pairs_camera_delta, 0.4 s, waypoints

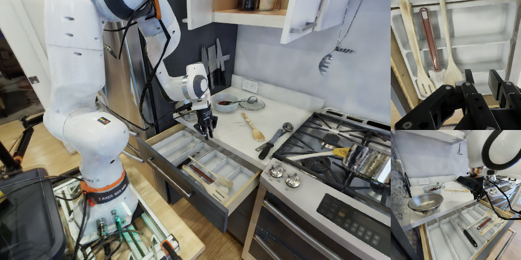R 66 33 942, 19 90 39, 79 -38 49, 25. Camera 637, -2 -82 -58

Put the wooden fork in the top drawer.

position x=+78 y=-44 z=+43 rotation rx=+4.7 ry=+4.6 rz=+6.3 grip=+6
